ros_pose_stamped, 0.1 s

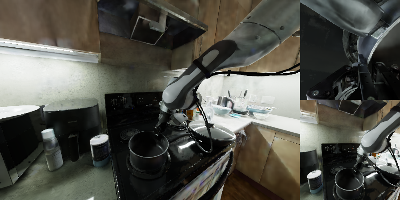R 562 221 62, 14 22 -97, -44 89 14, 10. Camera 164 464 377, 89 -42 -20, -42 -91 2
pose: {position: {x: 0.5620, y: 0.2207, z: 0.0625}, orientation: {x: -0.218, y: 0.967, z: 0.093, w: 0.092}}
gripper: {position: 0.0099}

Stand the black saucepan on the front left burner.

pose: {position: {x: 0.5676, y: 0.2259, z: 0.0617}, orientation: {x: -0.230, y: 0.964, z: 0.097, w: 0.094}}
gripper: {position: 0.0003}
